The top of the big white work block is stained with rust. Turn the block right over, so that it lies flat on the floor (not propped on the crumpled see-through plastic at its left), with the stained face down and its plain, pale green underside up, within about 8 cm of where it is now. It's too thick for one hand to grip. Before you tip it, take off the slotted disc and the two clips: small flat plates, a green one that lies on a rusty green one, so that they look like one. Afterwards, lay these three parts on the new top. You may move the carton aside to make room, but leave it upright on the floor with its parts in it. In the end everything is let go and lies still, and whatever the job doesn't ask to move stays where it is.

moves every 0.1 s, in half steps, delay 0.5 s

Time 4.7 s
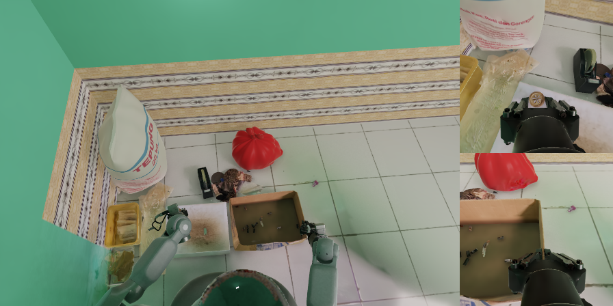C563 R588858345495579561600500509004e568782213 L434854355480586547592500539036e405771242

R555500499e550492501 L564442490501512498500e490492511
R573500499e560488504 L599464478501516498500e504500515
R584502495 L613480476502518501500
R588502497 L625494468498518499500
R591500499 L624494472499518497500
R588500497 L619492472499518497500e535512523
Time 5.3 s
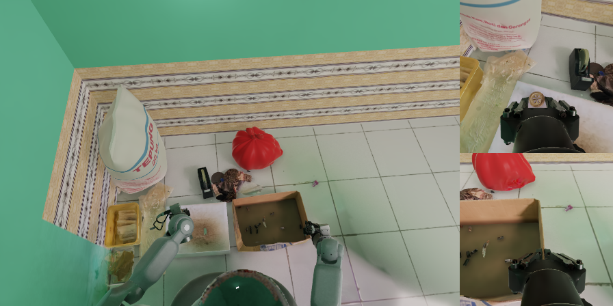C563 R595858345494579561600501508004e573781214 L442847352482587545593500536036e406771242

R584502495 L618494469498520499500e537512529
R570502497 L619492472500520500500
R560500499 L620496470498518499500
R542500500 L616498468498518499500
